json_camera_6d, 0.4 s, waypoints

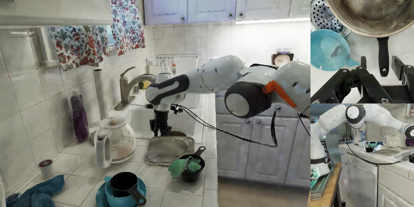R 20 188 1067, -8 96 27, 69 25 -68, 40. Camera 464, -5 -93 -35
{"arm": {"position": [0.020, 0.188, 1.067], "rotation": [0.717, -0.134, 0.684, 0.692, 0.248, -0.678], "gripper": 0.040}}

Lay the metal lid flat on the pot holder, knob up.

{"arm": {"position": [-0.088, 0.087, 0.978], "rotation": [0.916, 0.204, 0.346, 0.280, 0.292, -0.914], "gripper": 0.045}}
